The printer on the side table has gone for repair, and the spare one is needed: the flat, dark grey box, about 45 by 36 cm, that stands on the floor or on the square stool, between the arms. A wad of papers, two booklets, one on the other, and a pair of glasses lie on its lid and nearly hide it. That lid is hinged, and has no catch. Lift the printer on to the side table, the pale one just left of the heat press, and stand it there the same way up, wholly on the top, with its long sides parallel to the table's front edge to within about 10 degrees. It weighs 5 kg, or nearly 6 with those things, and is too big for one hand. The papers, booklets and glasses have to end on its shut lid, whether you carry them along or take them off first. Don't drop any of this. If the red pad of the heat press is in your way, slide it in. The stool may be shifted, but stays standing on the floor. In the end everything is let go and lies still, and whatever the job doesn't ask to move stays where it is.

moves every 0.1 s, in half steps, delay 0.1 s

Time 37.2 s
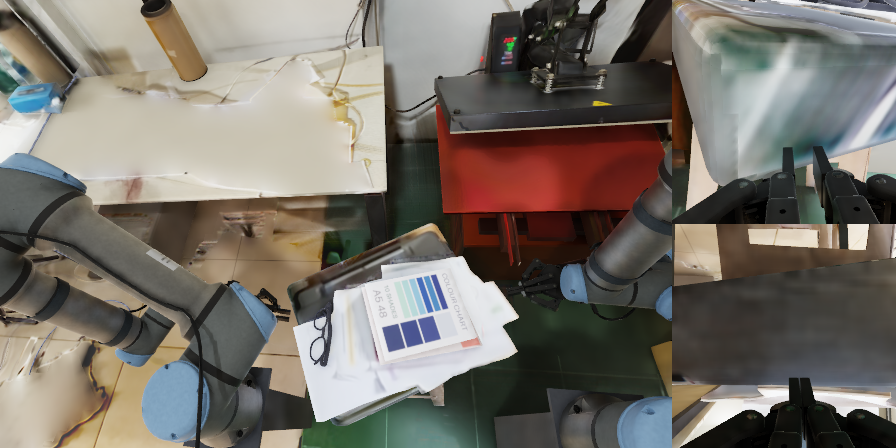C560 R570730322406533490510499401002 L429748317596525488491485401021

R525520489 L500514496504490498500
R523518489 L500512498502492498500
R519522487502498500514 L500512496502490496515
R513524485502498502505 L502512498502492498515
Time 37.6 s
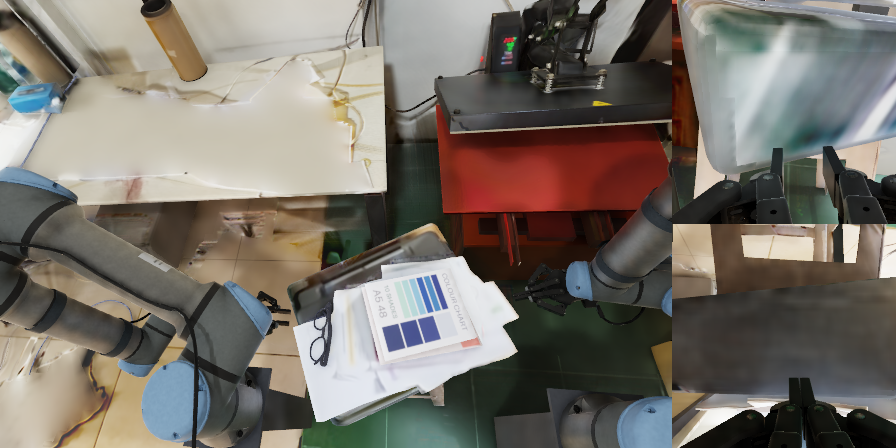C560 R574733319406533489511500401002 L429750317597524493496487401029

R509528485 L502514498504490498514
R509528485502498500493 L504512498502492498500
R509526486 L504512498502492496500
R507526486502498500507 L504512498502492496514
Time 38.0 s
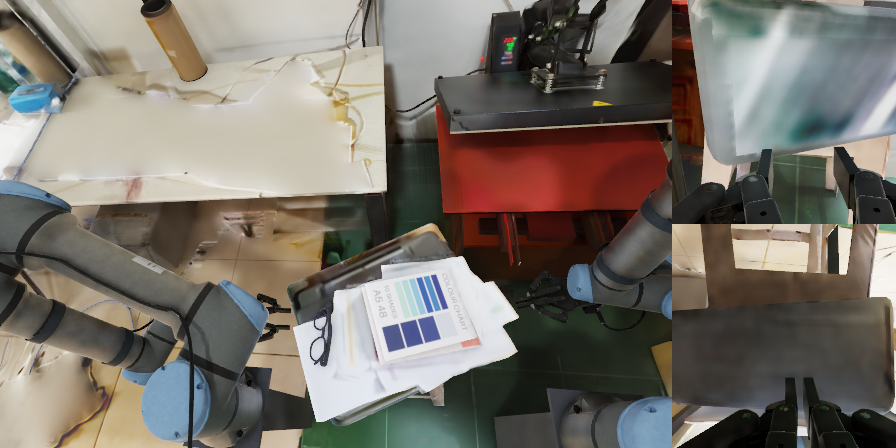C560 R576738316406532488513501401007 L429752316597523499501489401043

R505528486502498502507 L504514498504490498514
R503530486502498502507 L504516498504490498514
R503530486 L506514498502490498500
R503530488502498502500 L504514498502492496500
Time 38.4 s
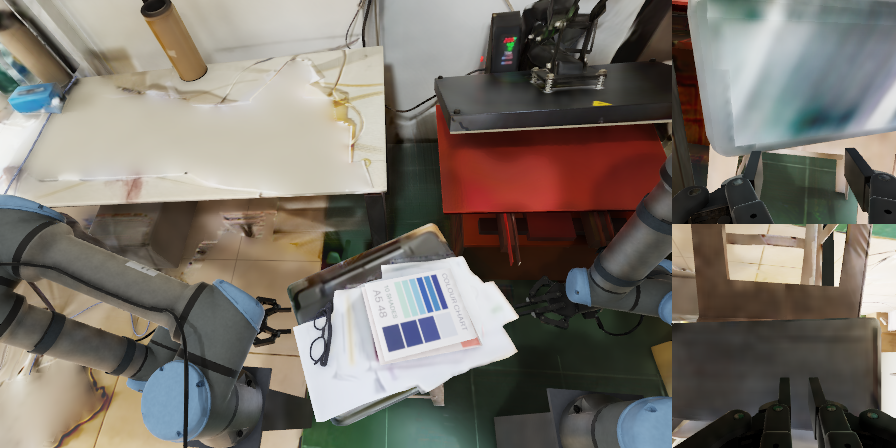C560 R576742314406531487514502401014 L430755316597522505507491401057

R501530488502496502509 L504512498502492498513
R499530490502496502509 L506512498504492496513
R499530490500498500508 L506512498502490498512
R497532490502498500500 L508514498502490496500
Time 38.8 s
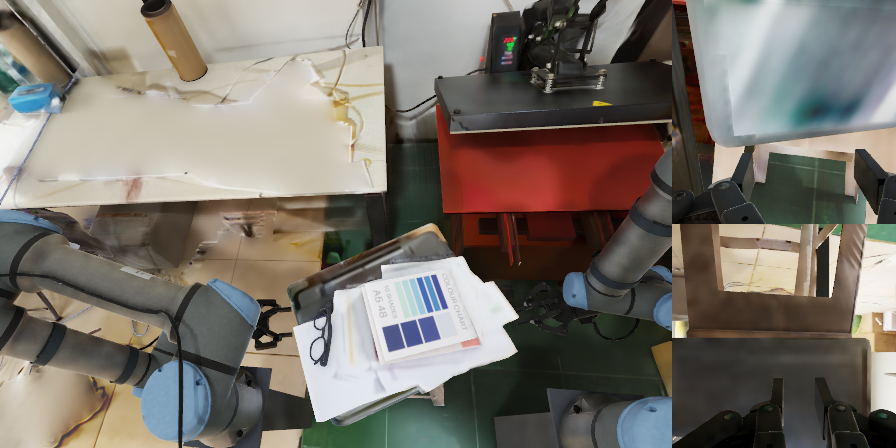C560 R576748311406530485516502401023 L430757316597520510512493401069

R497530490 L506514498502492498500
R495530490502496502508 L508512496504492498510
R492530492502496502508 L508512498504492498510
R488530491502496502508 L510512499502492496510
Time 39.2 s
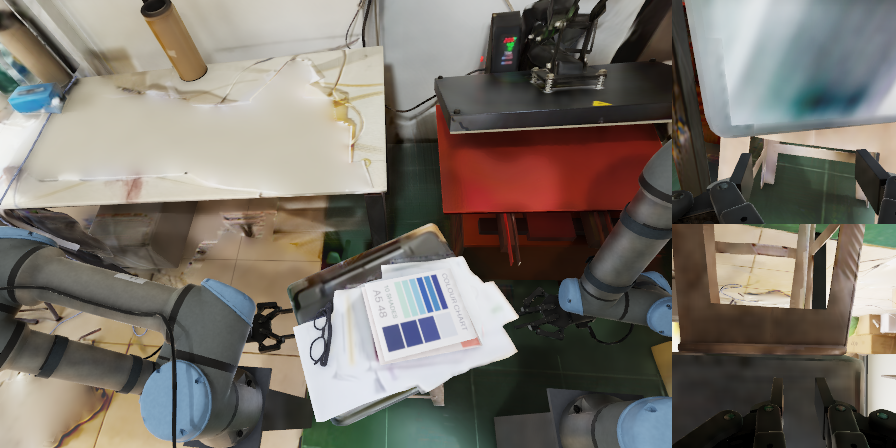C560 R575753309406530484518503402027 L431760316597519516517495402074

R488530491 L510512499502492496500
R490526493 L506512498502492498500
R494518498 L506506498502494500500
R492514498500498502505 L506504498502496498507
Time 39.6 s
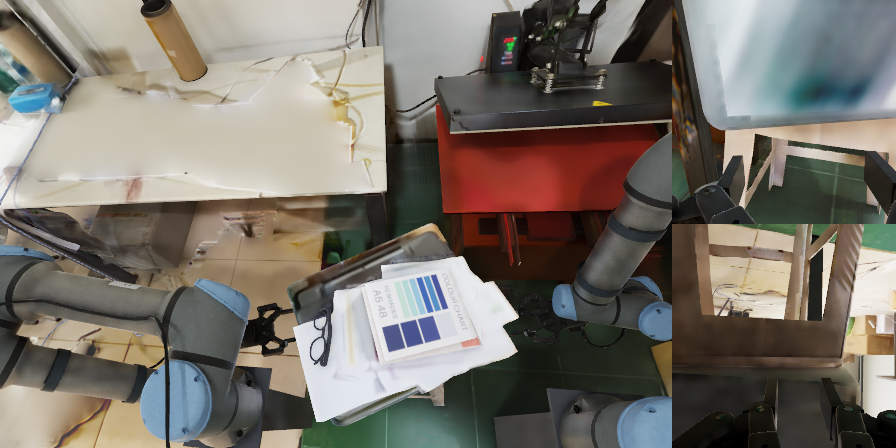C560 R573758308406529483519504402031 L432762316596517521522496403080

R488514497502498502505 L508504498502496498507
R486516495502498502505 L508506498502494498507
R486514497 L506506498502494498500
R490514497 L508504498502494498500
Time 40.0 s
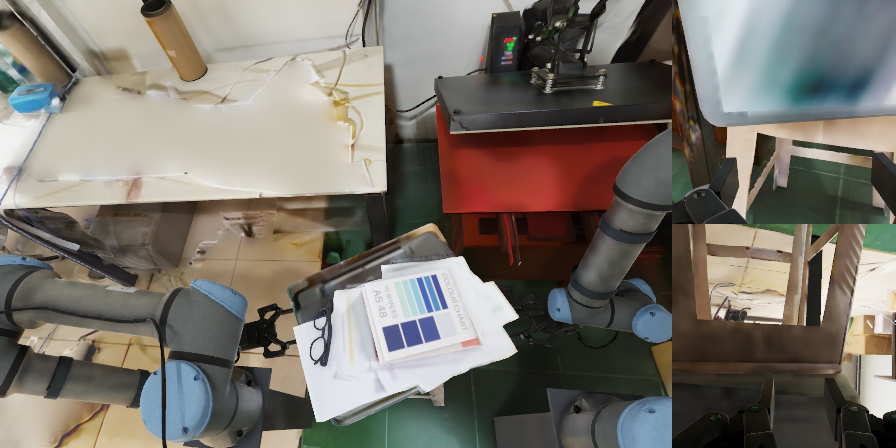C560 R571760307406528482520505402036 L433763315596517524525497403087

R490512499 L506504498
R492512500 L506506500500496500500
R492510500 L506504500
R492510498 L506504500502496498500
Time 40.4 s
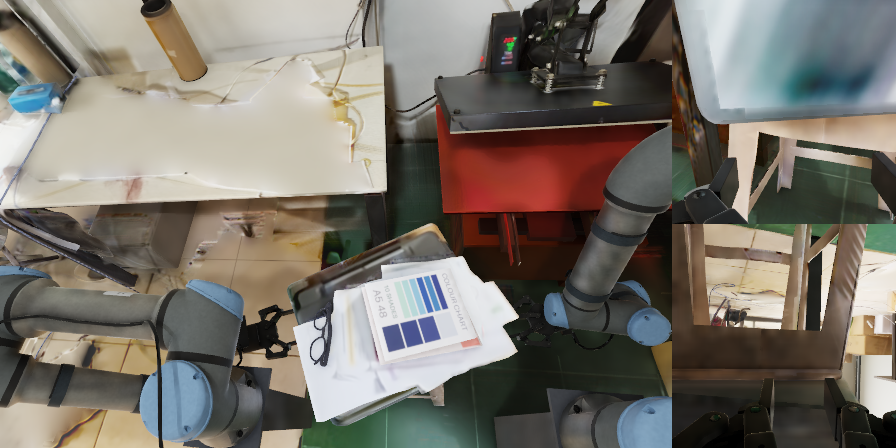C560 R570763306406528482520505402036 L434764315595516526527498404087

R494508500 L506500498
R494506500 L504502498
R496504500
R494504500 L504502500500498498500
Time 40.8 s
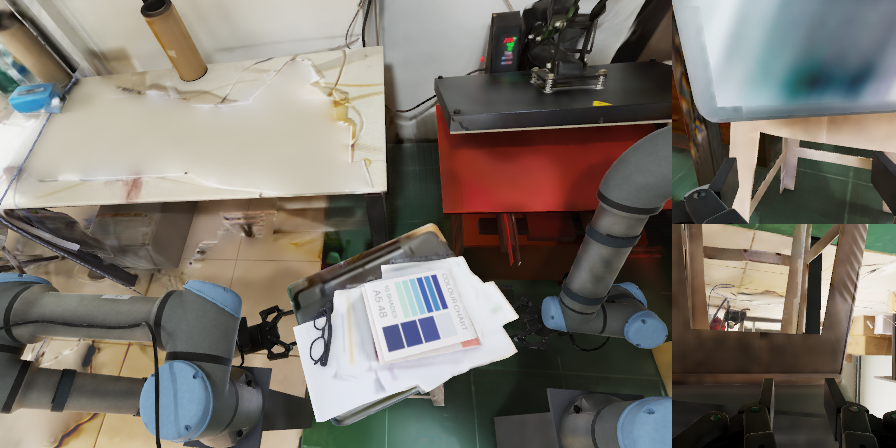C560 R568764306406528482520505402036 L435764315595515528528498404087

R494504500
R494504500 L504502500
R496502500 L504502498500498500500
R496502500 L504502498
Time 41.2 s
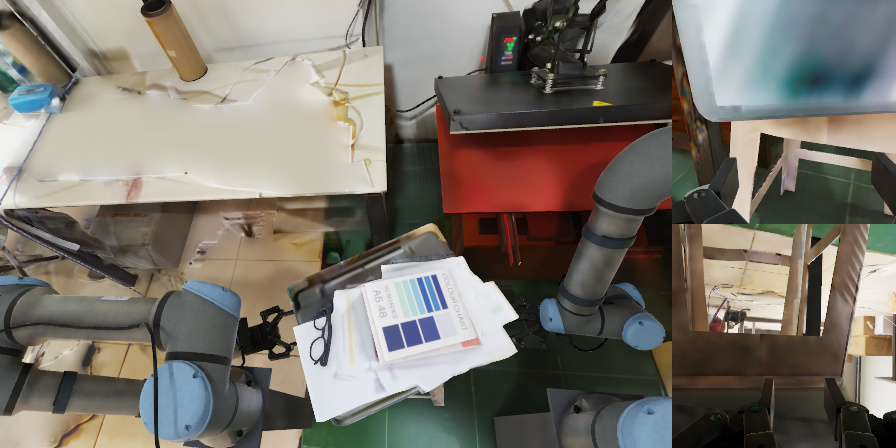C560 R567764306406528482520505402036 L435765315595515529529498404087

R494504500 L504500498502496500500
R494504498 L504500500
R494504498 L504500500
R496502500 L504500500
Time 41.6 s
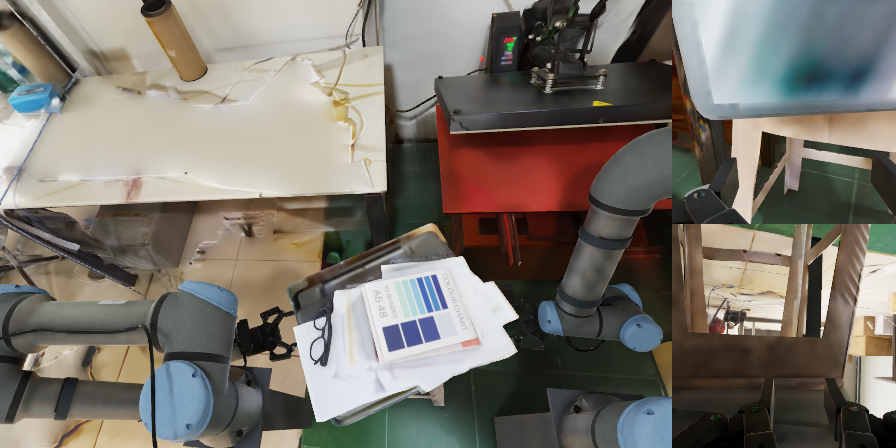C560 R567765306406528482520505402036 L435765315594515530531499405087

R496502500 L504500500500498498500
R496502500 L504500500
R496504500 L504502500
R496502500
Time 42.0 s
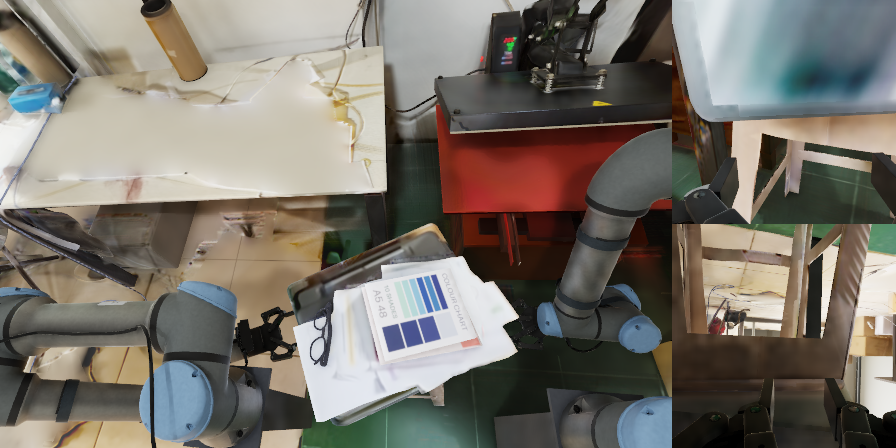C560 R566765306406528482520505402036 L436765315594514531532499405087

hold
hold
hold
hold
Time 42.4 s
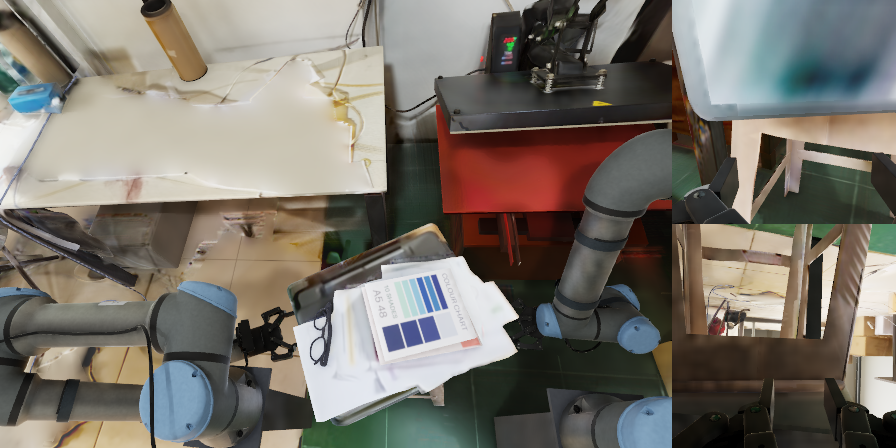C560 R565766306406528482520505402036 L436765315594514531532499405087

R494500498 L506500502
R488500495 L512500505
R481500491 L520498507
R477500491 L525498510
R473500488 L529496512
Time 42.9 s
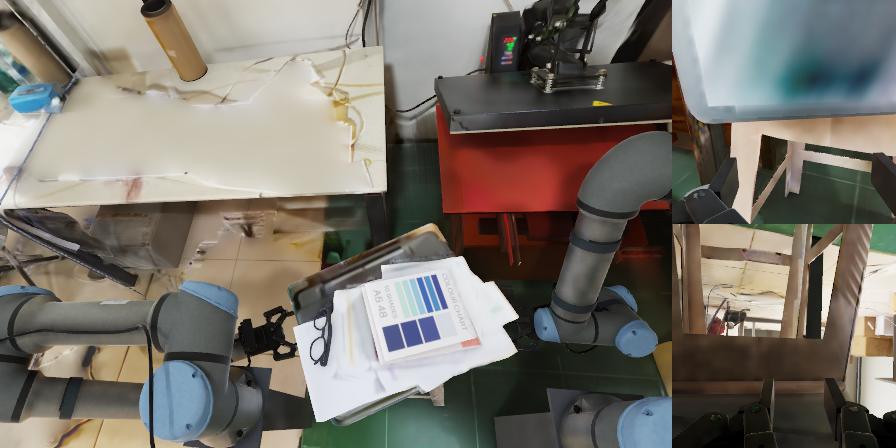C560 R563766305406528482520505402036 L438766316594514531532499405087

R475498490 L527496512
R480498493 L522496507
R484496493 L518496505
R484496493 L518494505
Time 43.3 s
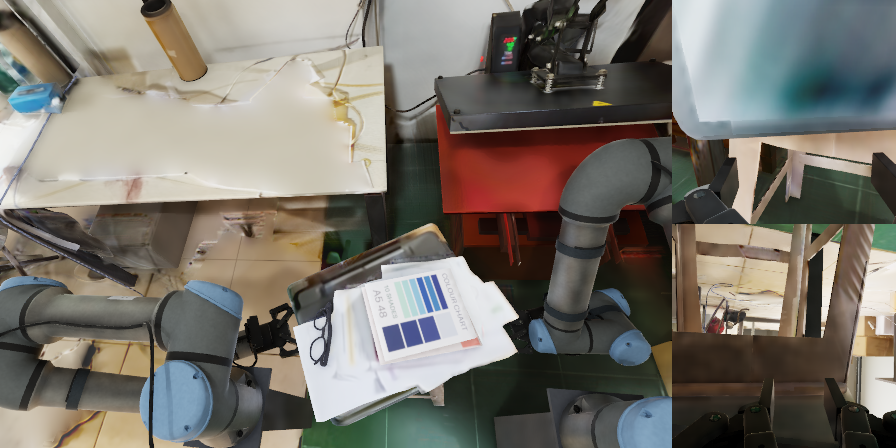C560 R559765303406528482520505402036 L442765318594514531532499405087

R486496493 L516494505
R490496495 L514492505
R492494496 L512492505
R494492498 L508490502
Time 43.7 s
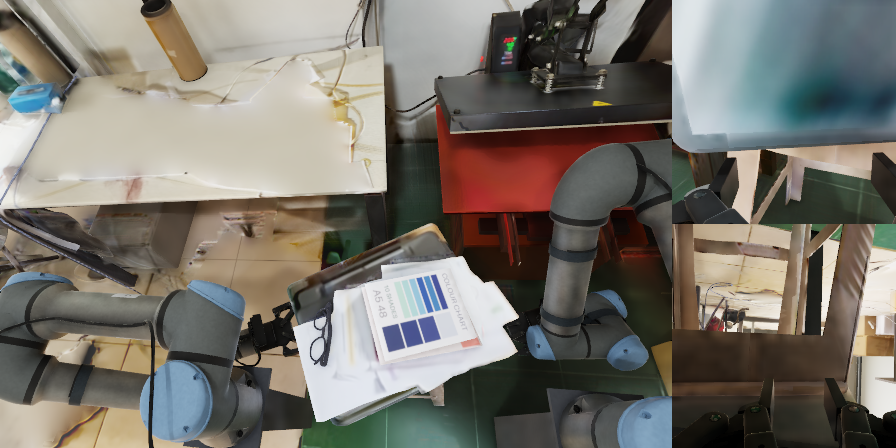C560 R557765302406528482520505402036 L445764319594514531532499405087

R496492500 L502490502
R500492500 L500490500
R500492502 L500492500
R500492502 L500494500
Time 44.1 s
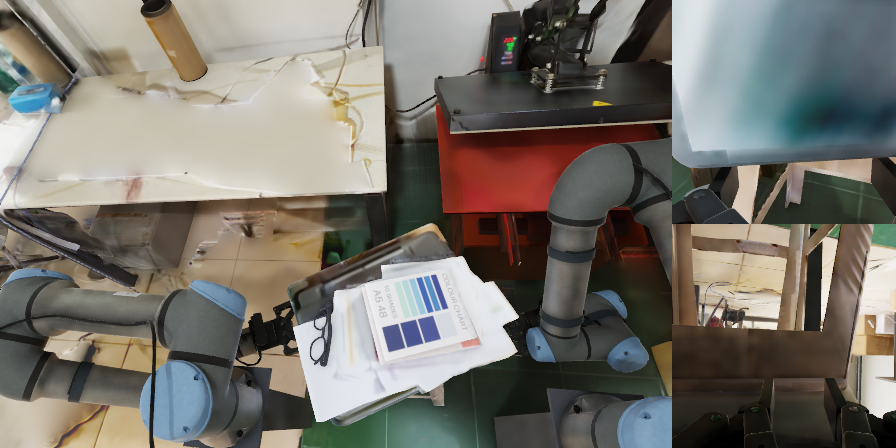C560 R556763302406528482520504402036 L446763319594514531532499405087

R500494502 L500494500
R500494502 L500492500
R500494502 L500492500
R500492502 L500492500
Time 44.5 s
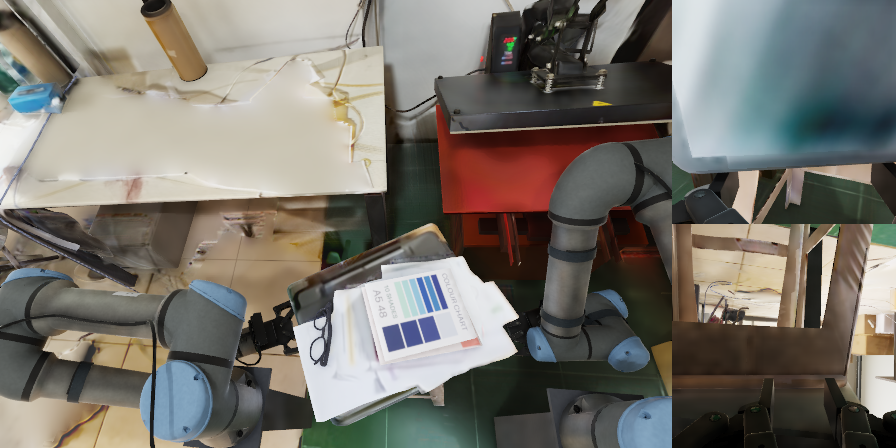C560 R556763302406528482520504402036 L446762319594514531532499405086

R500492502 L500490500
R500490502 L502488500
R500488504 L502486500
R500488504 L502486502
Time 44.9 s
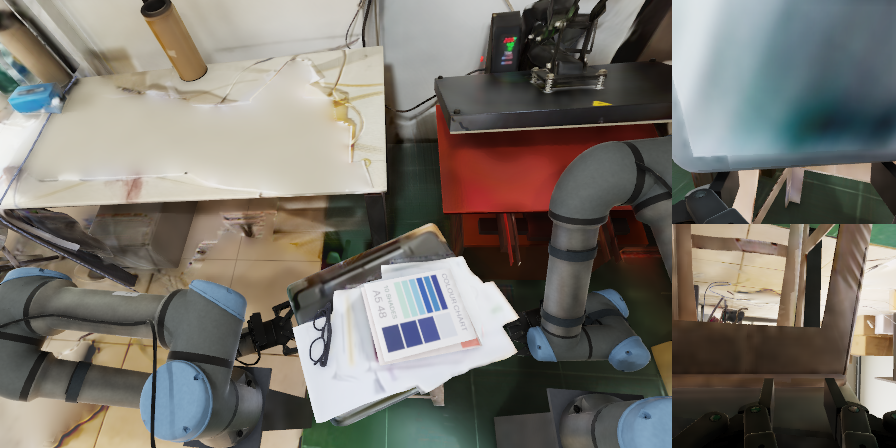C560 R556762301406529482520504402036 L445762319594515531531499405086

R500488504 L502486502
R500490502 L502486502
R500488502 L504486500
R500486502 L504484500
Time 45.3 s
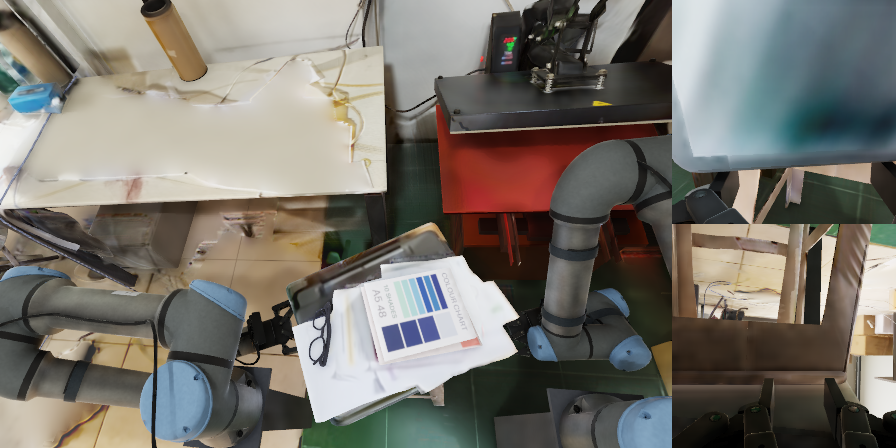C560 R556761302406529482520504402036 L445761319594515531531499405086

R500486504 L504484500
R500486504 L504484500
R500486504 L504484500
R500486502 L504484500
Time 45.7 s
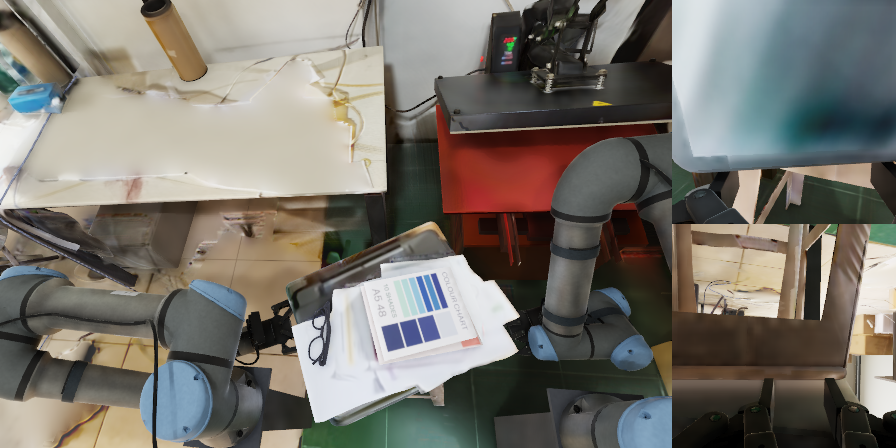C560 R556760302406529482520504402036 L445760319594515531532499405086

R500488504 L504484500
R500490504 L504486500
R500492504 L504488500
R500492502 L504490500
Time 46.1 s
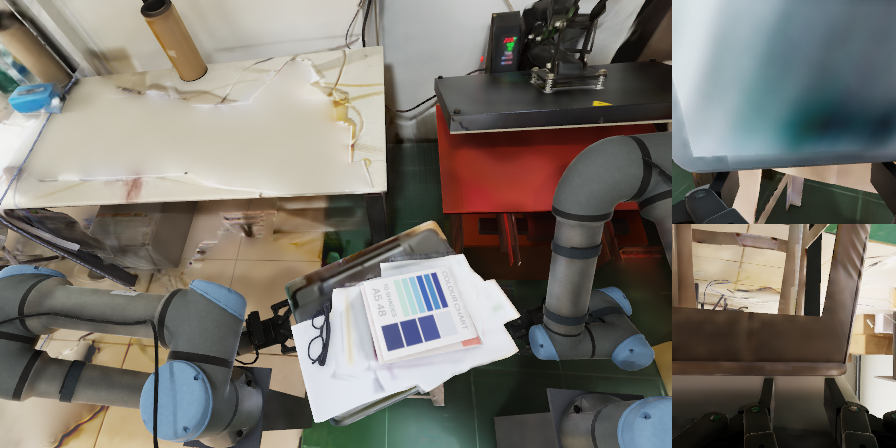C560 R556759302406529482520504402036 L445758319594515531532499405086

R500494502 L504492500
R500494504 L504492500
R500494504 L504492500
R500494504 L504492500
R500494504 L504492500
R500496504 L504492500
R500496504 L504492500
R500496504 L504492500
R500496504 L504492500
R500496504 L504492500
R500496504 L504492500
R500496504 L504492500
R498492504 L504490502
R498490504 L506486502
R498486504 L506482506
R498484502 L506480508500502496500
R496480502500504502500 L505478512
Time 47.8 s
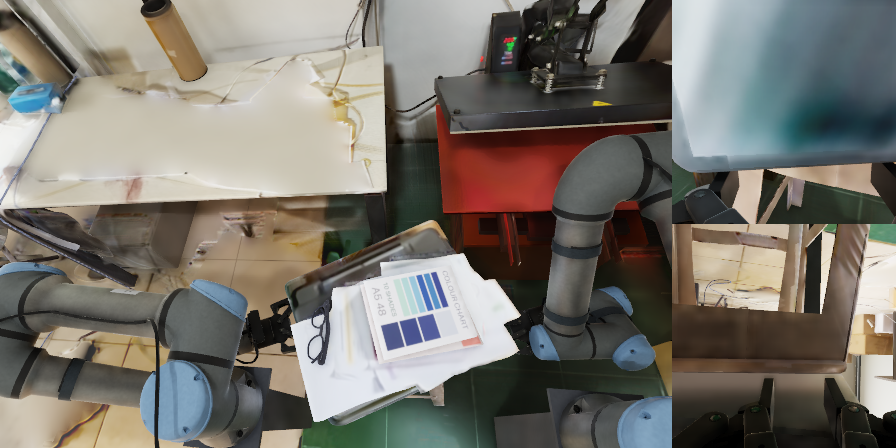C560 R556758301406529482520504402036 L445757319594515531532499405087

R496478502500506502500 L505478512500504498500
R496474504500506504500 L505476514500504498500
R496472502500506504500 L507472516498506498500
R498470502500506504500 L507468516498506498500
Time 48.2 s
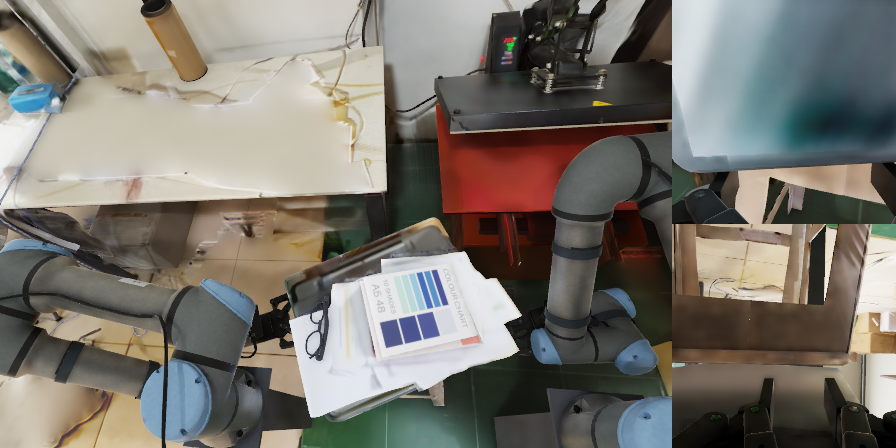C560 R556755301405528484518504402036 L445755322595515529529500404087

R498468502500506504500 L507470516
R500468500500506504500 L509470515500504498500
R500468502500506504500 L509470515500504498500
R502468502500506504500 L511470513500506498500
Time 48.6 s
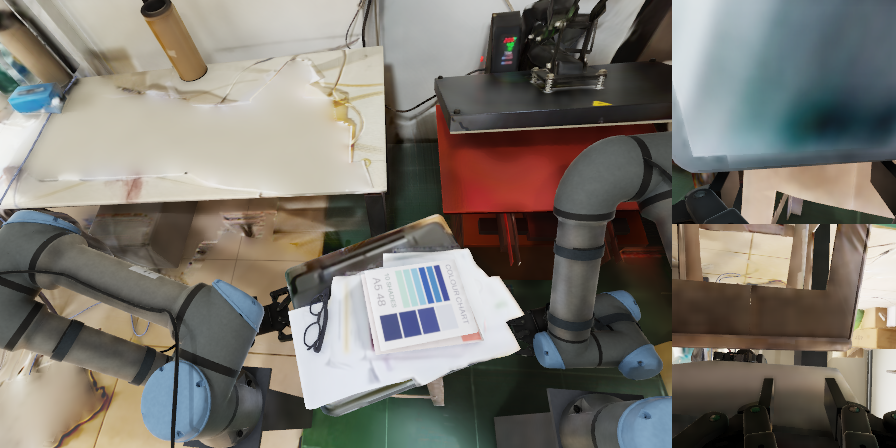C560 R556751301405527487515504401036 L446751325595515526526499404087

R502468500 L511470513
R504468502502504504500 L513470511500504498500
R504466502502504504500 L513470511
R506468500500506504500 L514470509498504498500
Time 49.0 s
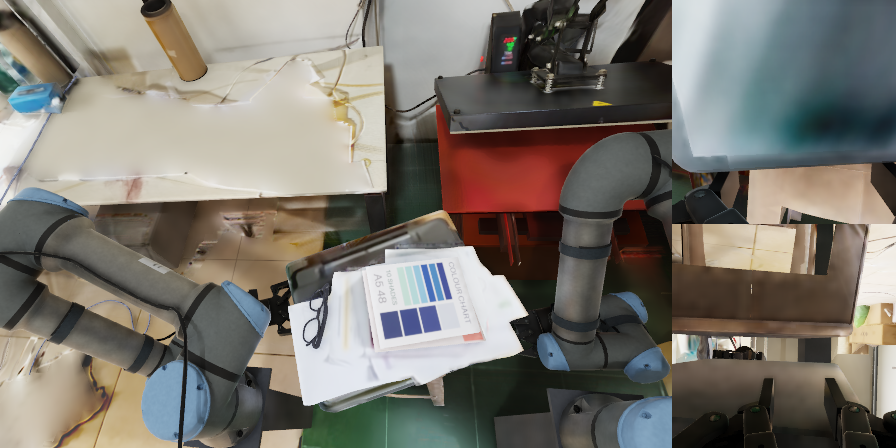C560 R556747300404526489513504401036 L447746327596515523524500403087

R508466500500506504500 L515470509
R510468501500504504500 L518470507498504498500
R510468501502504504500 L518472507
R510470501500504504500 L518472505500504500500
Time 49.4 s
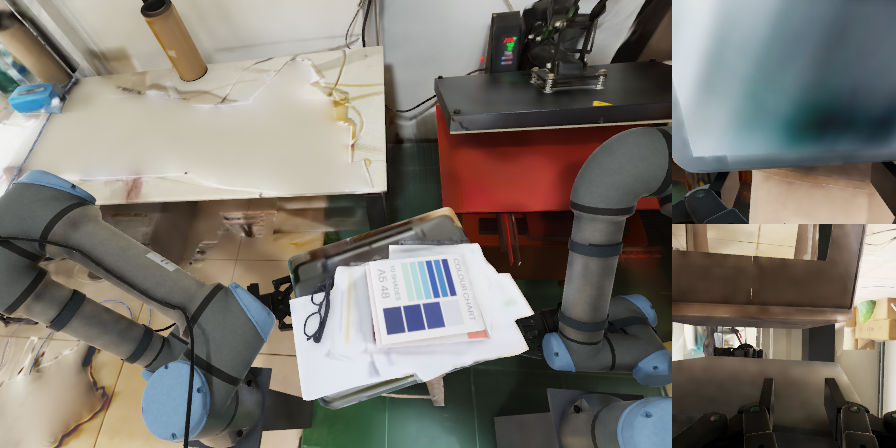C560 R558742300403524491510504401036 L450742329597515521522499402087

R510470499500504504500 L518472503
R512470501 L518472503
R512470501502504504500 L518474501
R514474501 L518476501500502498500
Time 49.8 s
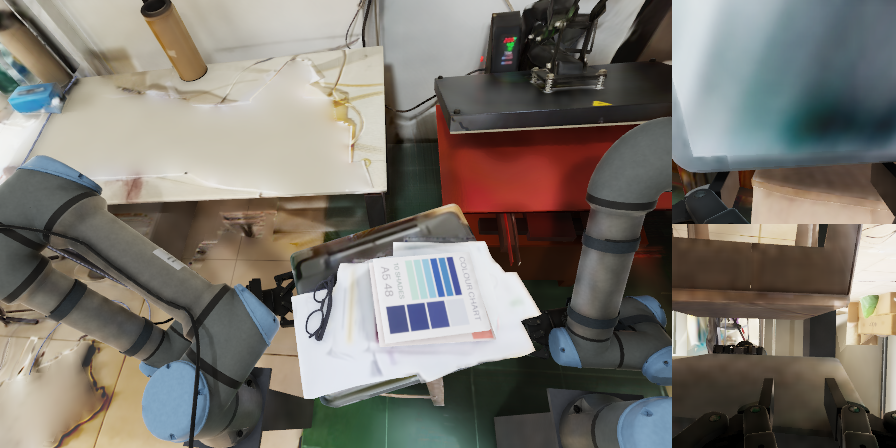C560 R560738299403523492509503400036 L452738330597515520520499402087

R512474499 L518476501
R514476499500502504500 L518478501
R512476499 L520478501
R514478499 L520478499498502500500
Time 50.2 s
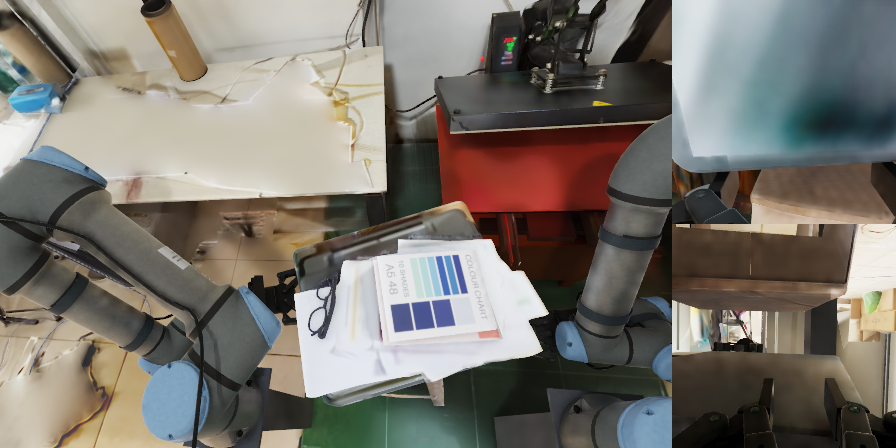C560 R562735298403521493507503400036 L455735330597515519519500402087

R514478501500504502500 L518478501
R516478499 L518478497
R514480499 L520478499
R514480497502502502500 L518480499
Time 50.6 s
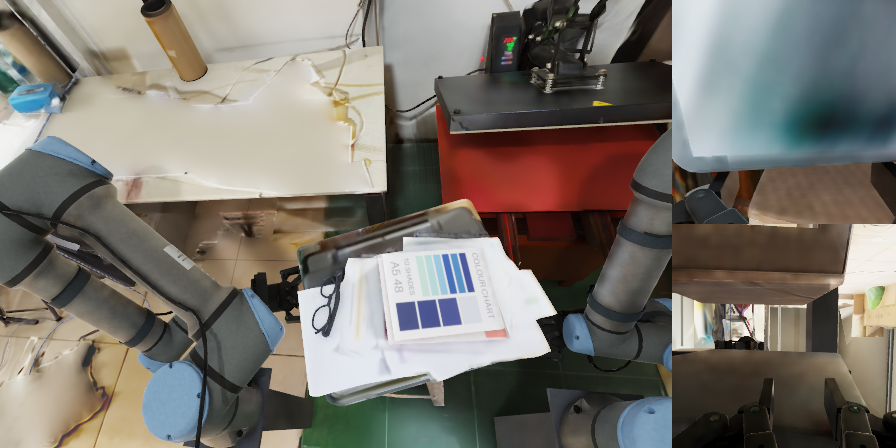C560 R565732298402520495506502400036 L458732331597515518518499402087

R512482497 L516482499
R510484499 L514484497500502500500
R508486500500502502500 L512486499
R508490500 L510488499
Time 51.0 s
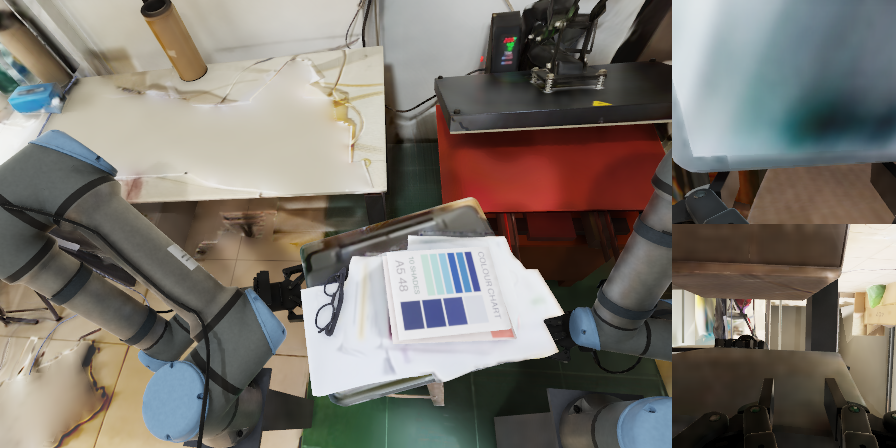C560 R567729297402520495505503400036 L460730331597516517518499402086

R506490502 L510490499
R504494504 L506494498
R502496504 L504496498
L502496498
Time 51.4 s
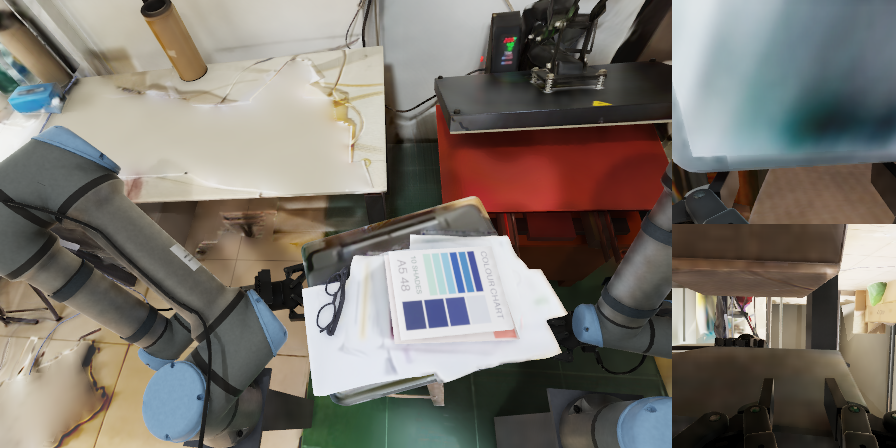C560 R568728297402519496505503400036 L461729331597516517517499402087

L504496498
L504496498
L502496498
L502496498
L502496498
L504496498
L504496498
L504496498
L502496498
L502496498
R502496502 L504494498
R504494502 L506492498
R506492500 L510490499
R508490500500500502500 L512488499
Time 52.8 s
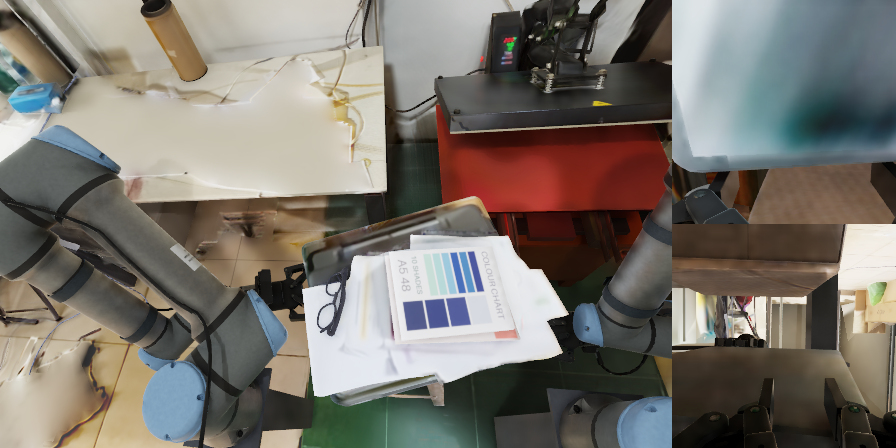C560 R568728297402519496505503400036 L461729331597516517517499401087

R512486501 L514486499
R514484501 L516484497
R516480499500502502500 L520480497
R518480499 L522478497500502500500
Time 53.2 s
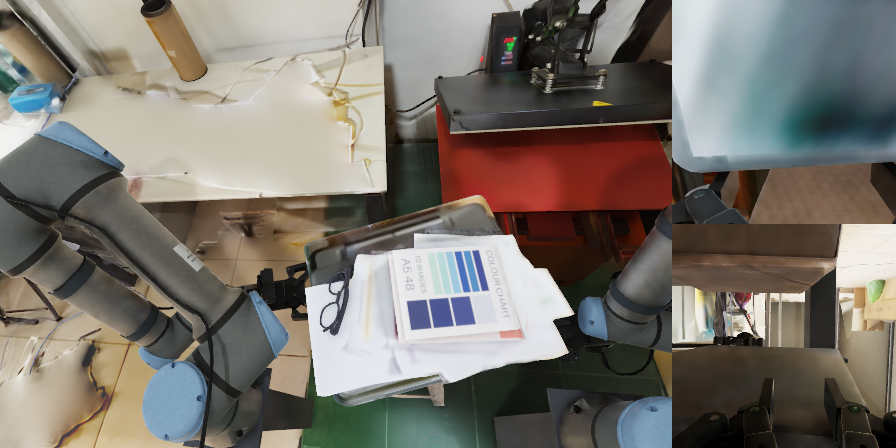C560 R570726296402518495505502400036 L463727330597516517517499401086

R520478499 L524476497
R522478499502502502500 L524476497
R522476497 L524476497
R522476499500502504500 L524476497
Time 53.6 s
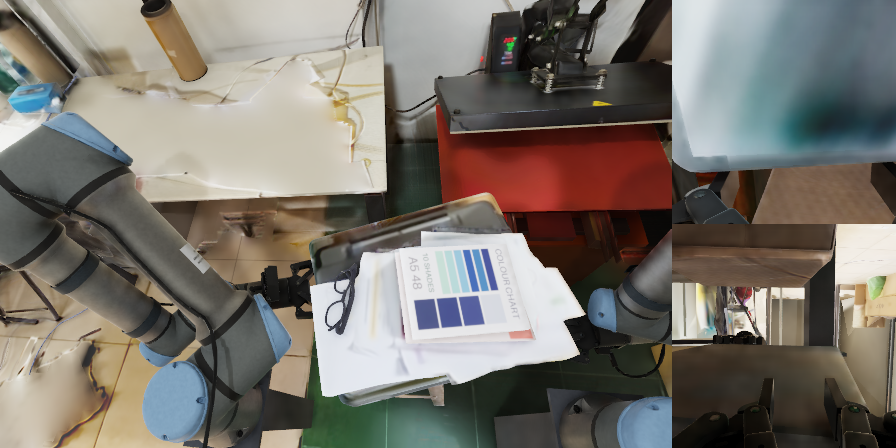C560 R573723295401517496505502400036 L467723330597516516516500401087

R522474499 L524476499498500500500
R522474499 L526476500
R524474499 L526474500500500502500
R524474499 L526474500
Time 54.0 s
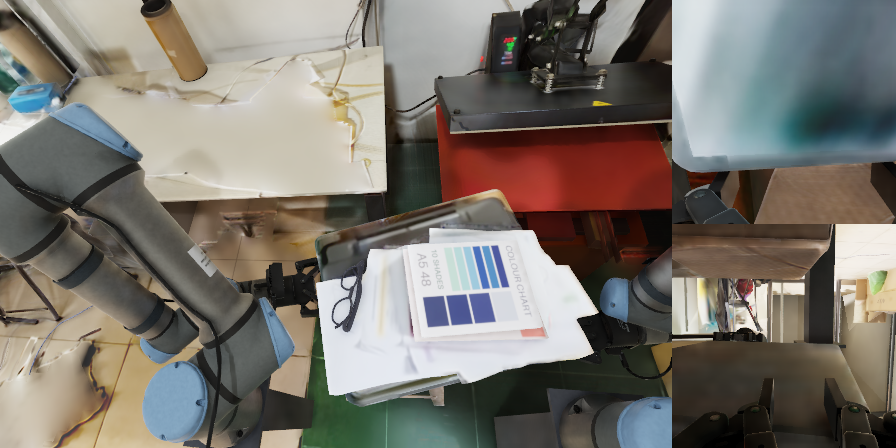C560 R577719295401515496504502400036 L471720330597516515516499401087

R524474499500502502500 L524474499
R522474499 L524474501
R522474501 L522474501
R522474501 L522474503500500500500
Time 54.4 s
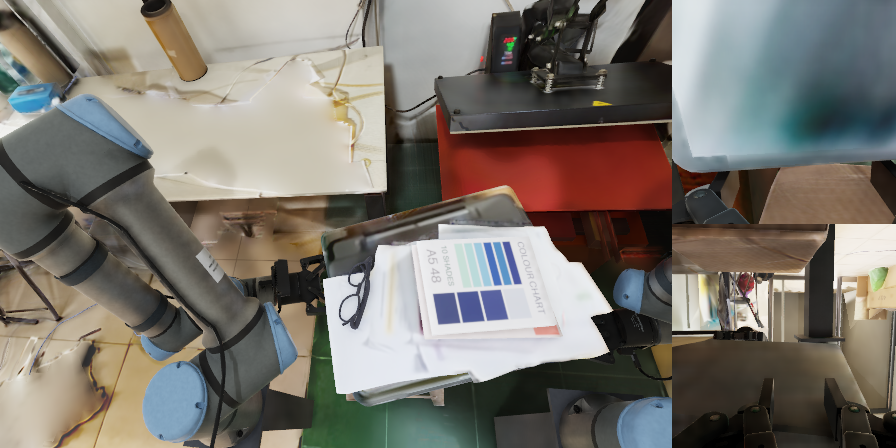C560 R581715294401514497504502400036 L475716330597517515516499401086

R522474501 L522474501
R520474501 L522474503500502502500
R520472501500502500500 L520474503
R518472503 L520474505
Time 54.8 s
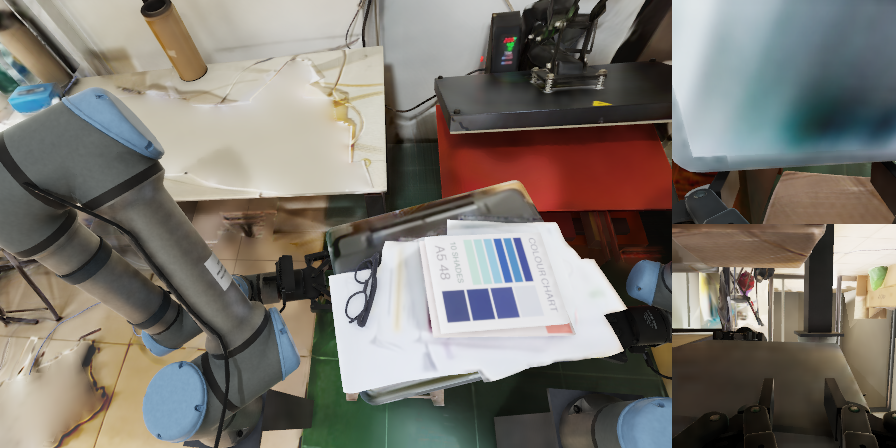C560 R585711294401514497504502400036 L479712331597518514515499401087

R518472503 L518474505
R516472503 L518474507
R514472503 L516474505
R514472503 L514472507500500502500
